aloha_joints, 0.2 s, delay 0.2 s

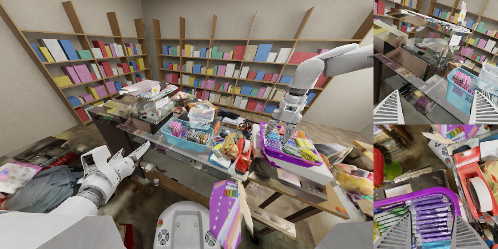R joints 66 -55 -159 -77 14 45 70, 329 -448 195, -10 -6 -99, 66 74 -11, 70. L joints 140 -18 -9 -168 -16 30 -12, 236 260 208, 94 0 -33, 11 -95 31, 119. Base. Camera -95 26 593, 80 0 -60, 2 -100 2
[2.452, -0.320, -0.155, -2.939, -0.278, 0.529, -0.209, 0.99, 1.153, -0.962, -2.775, -1.348, 0.252, 0.778, 1.227, 0.58, 0.000, 0.000, 0.000]

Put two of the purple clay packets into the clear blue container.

[2.452, -0.320, -0.155, -2.939, -0.278, 0.529, -0.209, 0.99, 1.177, -0.951, -2.816, -1.357, 0.183, 0.840, 1.166, 0.58, 0.000, 0.000, 0.000]
